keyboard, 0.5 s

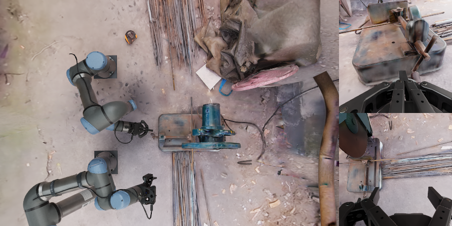R -124 1464 -368, 45 89 -2, -2 -1 -100, 87. L -191 1911 -89, 87 48 -14, -16 0 -99, 0. Camera 2009, -3 100 2, 100 3 0

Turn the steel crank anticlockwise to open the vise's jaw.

L> d1 f25 s24 x1
